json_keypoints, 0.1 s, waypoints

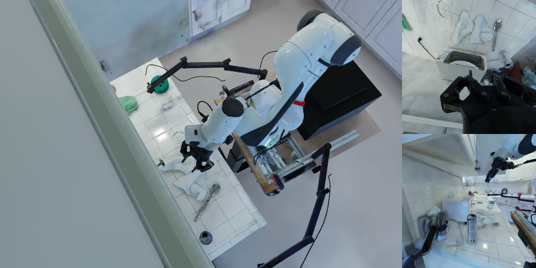R 440 70 356, 47 4 -88, -33 94 -13, 48. Camera 523 327 1351, -17 -33 -93, -89 46 0
{"arm": {"points": [383.7, 65.2, 461.7, 451.6, 38.1, 360.6, 429.3, 102.1, 351.6]}}

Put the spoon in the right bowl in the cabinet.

{"arm": {"points": [416.8, 133.8, 352.6, 464.6, 109.8, 240.0, 436.1, 171.0, 235.2]}}
